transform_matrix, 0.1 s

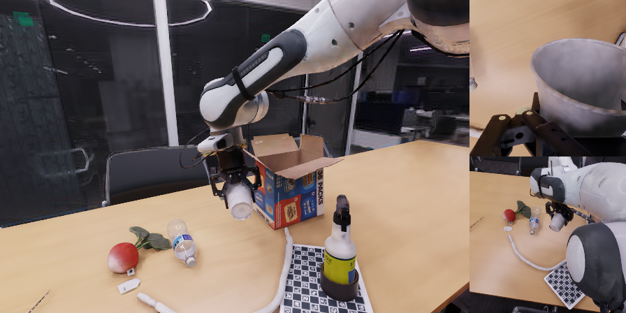R 597 188 175, -20 -10 -97, -32 -93 16, 75. Camera 56 434 501, 88 -38 -29, -40 -92 -2
matrix: 0.927 -0.315 -0.202 0.597 -0.340 -0.935 -0.103 0.188 -0.157 0.164 -0.974 0.175; gripper: 0.075

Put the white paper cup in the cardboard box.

matrix: 0.890 -0.412 -0.193 0.596 -0.436 -0.895 -0.099 0.199 -0.132 0.172 -0.976 0.254
